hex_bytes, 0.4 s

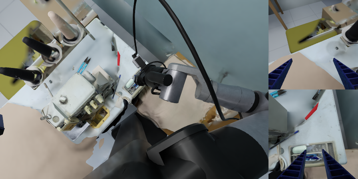R 34 637 118, -41 86 31, 73 11 67, 42. L -585 497 -108, -32 60 73, 93 3 38, 103. Camera 727, 2 100 4, 100 -2 0

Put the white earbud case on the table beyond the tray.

7AF77E88F6E4646AD999E800800800800800800000
